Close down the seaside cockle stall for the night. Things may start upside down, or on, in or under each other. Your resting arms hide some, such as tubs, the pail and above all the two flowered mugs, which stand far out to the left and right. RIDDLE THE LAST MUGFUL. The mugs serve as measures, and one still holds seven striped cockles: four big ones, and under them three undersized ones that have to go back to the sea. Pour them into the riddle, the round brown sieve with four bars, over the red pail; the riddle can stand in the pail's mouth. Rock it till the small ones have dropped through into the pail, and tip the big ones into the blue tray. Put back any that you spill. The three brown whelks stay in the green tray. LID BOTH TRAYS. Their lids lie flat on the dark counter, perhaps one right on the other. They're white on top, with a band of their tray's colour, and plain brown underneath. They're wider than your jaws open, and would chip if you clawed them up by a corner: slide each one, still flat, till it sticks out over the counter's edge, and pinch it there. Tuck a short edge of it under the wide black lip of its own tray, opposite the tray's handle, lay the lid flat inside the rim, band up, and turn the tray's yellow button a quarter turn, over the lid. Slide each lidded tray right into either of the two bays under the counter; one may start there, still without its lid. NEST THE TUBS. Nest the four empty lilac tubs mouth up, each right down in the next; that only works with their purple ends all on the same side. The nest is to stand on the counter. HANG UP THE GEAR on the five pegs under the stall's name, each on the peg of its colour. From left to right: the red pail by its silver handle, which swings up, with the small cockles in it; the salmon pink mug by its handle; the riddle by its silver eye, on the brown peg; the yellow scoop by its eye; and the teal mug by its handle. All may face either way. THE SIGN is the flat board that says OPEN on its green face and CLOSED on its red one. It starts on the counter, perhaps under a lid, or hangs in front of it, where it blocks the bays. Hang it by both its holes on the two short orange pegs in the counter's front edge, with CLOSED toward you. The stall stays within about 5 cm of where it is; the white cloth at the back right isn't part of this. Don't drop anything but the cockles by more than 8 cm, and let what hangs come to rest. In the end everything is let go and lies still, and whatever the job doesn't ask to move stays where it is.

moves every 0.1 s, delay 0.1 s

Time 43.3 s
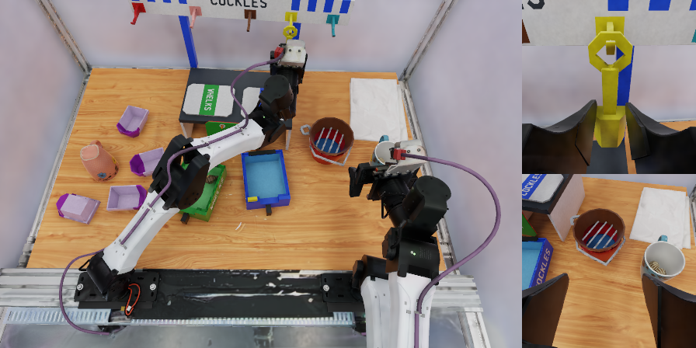C563 R572664340489524596599500511084 L526650419508473596600499492035

R534525515512562507500 L496495459501498498500
R530529515512562508500 L497495464500499499500
R529538514510564507500 L486482469501501497500
R528544511508564505500 L471471472501502496500
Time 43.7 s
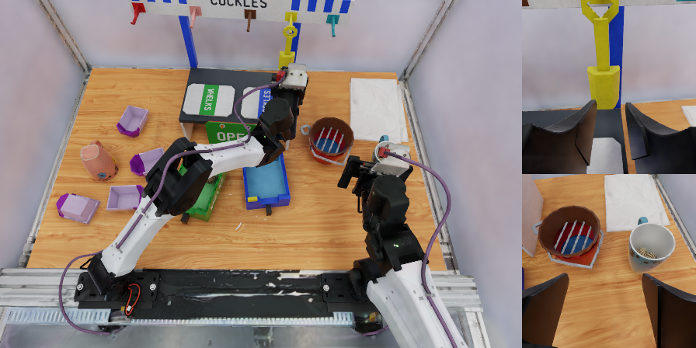C563 R574675344521526594597502477084 L527660408510478597599503490035

R529542509509562502500 L455461467500504495500
R529536508510557499500 L447455463500507494500
R528515517515547500500 L442461460498508494500
R524499529519538502500 L441468459497509495500
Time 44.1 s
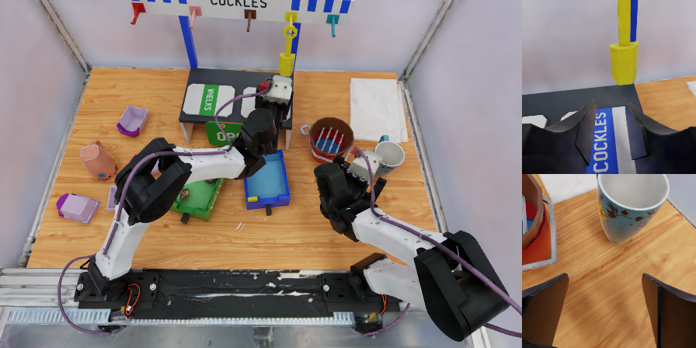C563 R578698347563534570576491436084 L515660396515486598599508486035

R528497523514526500500 L444477459495510497500
R532501511507517497500 L446487458493510499500
R524496503505509496500 L447493457492511501500
R514493502504506496500 L446497456491511502500
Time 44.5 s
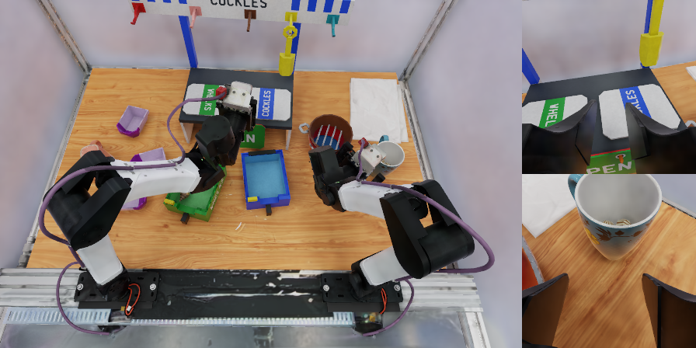C563 R584700355577531556559500419084 L496656383523492597597506477035

R508495499502503496500 L446501455489511502500
R506495498501503496500 L447503455488511503500
R506495498501503496500 L449506453487512503500
R506495498501503496500 L450511451486513504500
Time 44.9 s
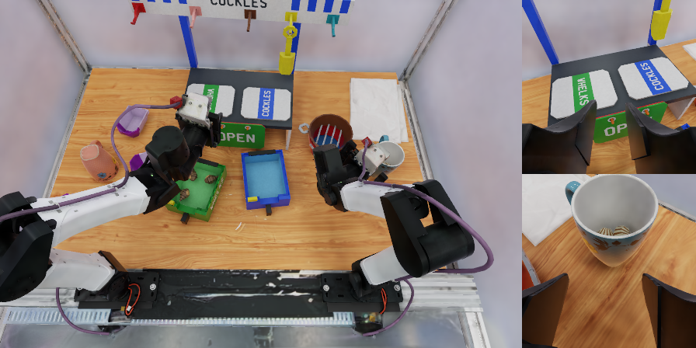C563 R585700355578530556558501418084 L477654370532501595595506468035

R506496498501503496500 L451515449485515504500
R506497498501503497500 L453518447484516504500
R505498497500503497500 L457517444484519503500
R504499497 L462516442484521503500
